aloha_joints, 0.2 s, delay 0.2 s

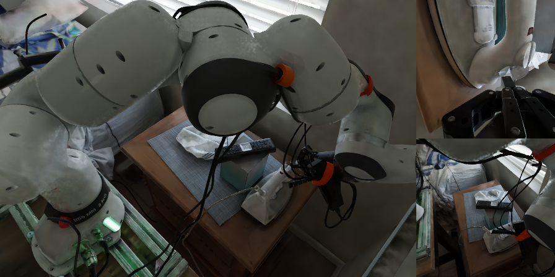R joints -45 55 3 -83 32 107 -55, 518 -299 108, 7 69 -72, 8 72 69, 0. Camera -24 -414 792, 49 44 -76, 67 -75 0
[-0.790, 0.961, 0.056, -1.454, 0.564, 1.867, -0.964, 0.00]

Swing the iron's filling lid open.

[-0.785, 0.946, 0.058, -1.440, 0.558, 1.843, -0.945, 0.00]
